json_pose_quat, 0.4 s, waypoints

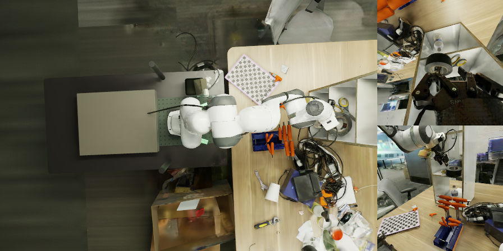R 718 33 410, 54 -8 -84, 26 96 7, 55. Camera 44 -2 1996, -4 -1 -100, 100 -1 -4
{"arm": {"position": [0.718, 0.033, 0.410], "rotation": [0.287, 0.135, 0.948, -0.002], "gripper": 0.055}}

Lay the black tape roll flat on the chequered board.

{"arm": {"position": [0.756, 0.023, 0.406], "rotation": [0.308, 0.068, 0.948, 0.031]}}
